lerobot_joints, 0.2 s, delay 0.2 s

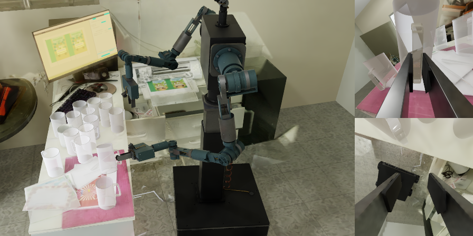R joints -56 94 64 -82 12 114 6, 519 -137 122, 0 0 -100, 38 -93 0, 40. L joints -80 -85 136 -79 103 73 -90, 559 324 102, 92 39 4, 37 -84 -40, 11. Torso joints 140. Base. Camera 360 1636 1222, -5 -82 -56, -100 6 0
{"right_j1.pos": -56.4, "right_j2.pos": 94.1, "right_j3.pos": 64.2, "right_j4.pos": -81.6, "right_j5.pos": 11.7, "right_j6.pos": 113.6, "right_j7.pos": 6.4, "right_grip.pos": 50, "left_j1.pos": -79.9, "left_j2.pos": -84.9, "left_j3.pos": 135.6, "left_j4.pos": -78.9, "left_j5.pos": 103.4, "left_j6.pos": 72.6, "left_j7.pos": -90.3, "left_grip.pos": 14, "t1.pos": 140.0, "forward.pos": 0.0, "left.pos": 0.0, "turn_left.pos": 0.0}

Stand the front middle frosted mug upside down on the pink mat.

{"right_j1.pos": -53.5, "right_j2.pos": 95.4, "right_j3.pos": 62.3, "right_j4.pos": -79.4, "right_j5.pos": 13.3, "right_j6.pos": 114.2, "right_j7.pos": 0.6, "right_grip.pos": 50, "left_j1.pos": -79.3, "left_j2.pos": -83.8, "left_j3.pos": 134.0, "left_j4.pos": -80.5, "left_j5.pos": 101.7, "left_j6.pos": 72.1, "left_j7.pos": -102.6, "left_grip.pos": 0, "t1.pos": 140.0, "forward.pos": 0.0, "left.pos": 0.0, "turn_left.pos": 0.0}
